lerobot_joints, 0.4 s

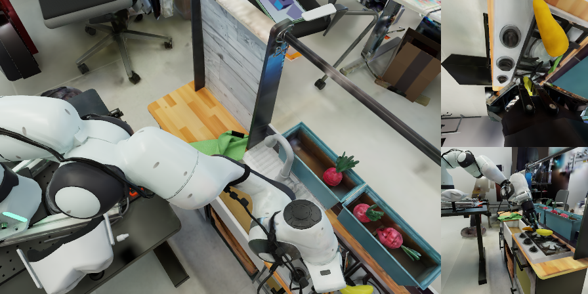R joints -31 87 -25 -46 18 158 32, 608 -616 88, 20 -46 -87, 95 30 6, 14. Camera 306 -534 970, 27 42 -87, 84 -55 -1
{"j1.pos": -31.0, "j2.pos": 87.3, "j3.pos": -25.3, "j4.pos": -46.4, "j5.pos": 17.6, "j6.pos": 158.1, "j7.pos": 32.3, "grip.pos": 17}

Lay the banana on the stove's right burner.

{"j1.pos": -31.5, "j2.pos": 89.3, "j3.pos": -25.6, "j4.pos": -43.8, "j5.pos": 17.4, "j6.pos": 158.5, "j7.pos": 32.7, "grip.pos": 0}
